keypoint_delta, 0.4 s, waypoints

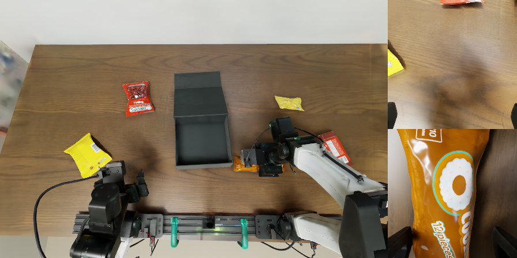R 222 765 143, -21 98 2, -3 -3 100, 68. L -219 666 86, -6 66 75, 99 -4 12, 92. Camera 792, -1 94 33, 100 2 0

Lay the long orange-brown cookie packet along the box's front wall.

R501508493498497505503502484
